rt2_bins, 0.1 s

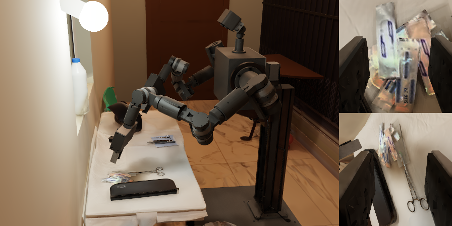R 466 50 225, 50 58 -64, -28 -59 -76, 27. L 602 331 111, 35 -13 -93, -34 -94 0, 33. Camera 526 1775 833, -10 -93 -34, -99 10 0

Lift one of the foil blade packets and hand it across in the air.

0 128 128 128 128 128 128 180 125 128 113 131 134 125 157
